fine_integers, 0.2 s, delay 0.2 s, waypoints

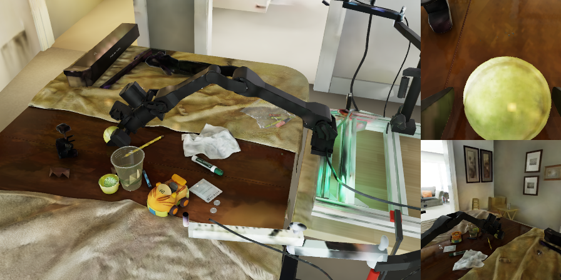R 672 91 33, 75 10 -65, 13 -99 0, 83. Camera 53 1079 900, 22 -76 -62, -96 -28 0
67155,9119,3285,-27991,-1845,-12793,8252

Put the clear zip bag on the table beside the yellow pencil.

62557,8528,10730,-27927,-1711,-12869,8584
